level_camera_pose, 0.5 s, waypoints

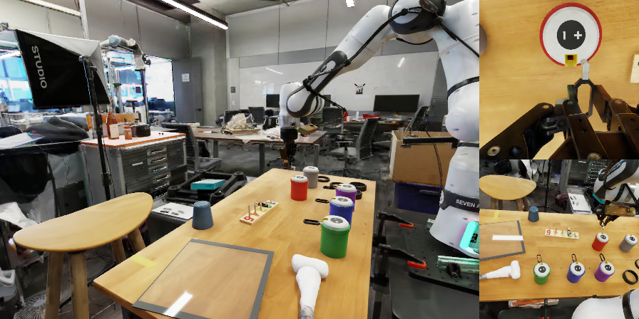R 213 271 1051, 1 100 4, -58 4 -81, 19. Camera 426, 0 23 97, 100 1 0
R553568513501600504442504419019

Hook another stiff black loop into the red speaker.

R553572517500600500443500418000
